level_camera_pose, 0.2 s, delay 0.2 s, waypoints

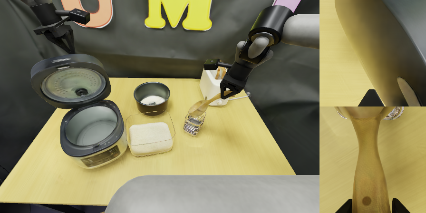R 240 349 399, -10 99 8, 54 -2 84, 25. L -296 216 463, 17 99 0, 1 0 -100, 0. Base. Camera 623, 0 72 69, 100 0 0
R560587350490599508554498584025 L426554366517599500501500400000 B500500500

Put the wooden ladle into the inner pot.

R560584350491599508555498584000 L426554366517599500500500400000
